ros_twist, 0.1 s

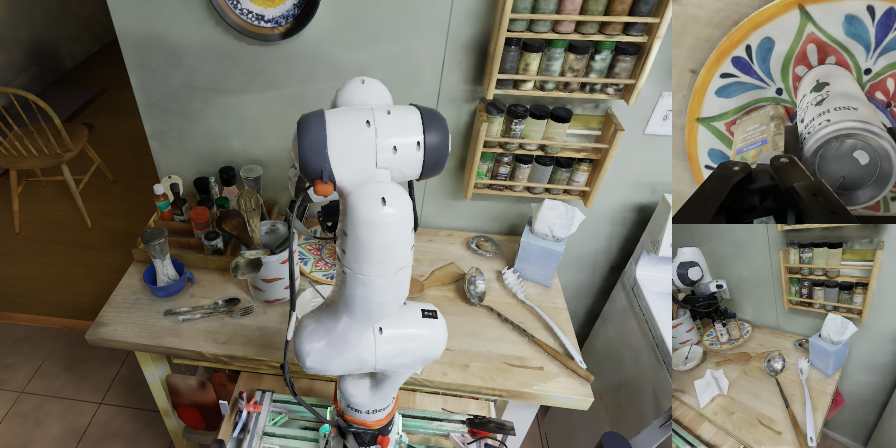R 473 97 106, 3 -4 -100, -19 98 -4, 52. Camera -499 -13 979, 76 11 -64, 14 -99 0

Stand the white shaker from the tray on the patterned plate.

twist: {linear: {x: 0.000, y: 0.001, z: 0.006}, angular: {x: 0.00, y: 0.00, z: 0.00}}
gripper: {position: 0.011}
